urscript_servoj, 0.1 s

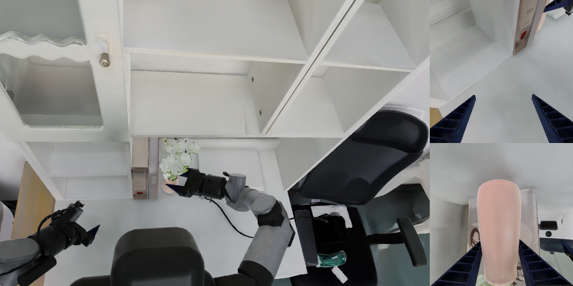R joints -72 -54 110 -63 141 41 -51, 488 -116 99, 38 78 -50, -90 43 -2, 53. L joints -55 94 -93 -137 -20 25 -3, 330 183 145, 59 -49 -64, -65 -76 -1, 89. Camera 3 3 1257, 48 -24 -84, -12 -97 21
servoj([-1.2480, -0.9346, 1.9195, -1.0965, 2.4663, 0.7209, -0.8943]) # right
rq_move(125) # right
servoj([-0.9530, 1.6410, -1.6256, -2.3892, -0.3490, 0.4363, -0.0560]) # left
rq_move(36) # left

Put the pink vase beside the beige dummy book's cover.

servoj([-1.2056, -0.9159, 1.8436, -1.0855, 2.5417, 0.6948, -0.8613]) # right
rq_move(226) # right
rq_move(37) # left
